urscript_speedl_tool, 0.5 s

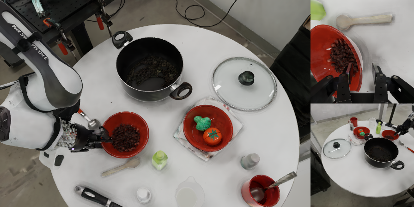R -172 737 235, 45 88 16, -83 48 -30, 40. Camera 774, -1 89 46, 100 1 0

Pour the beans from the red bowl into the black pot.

speedl(in_tool([0.000, -0.001, 0.000, -0.01, 0.00, 0.00]), a=5)
rq_move(255)
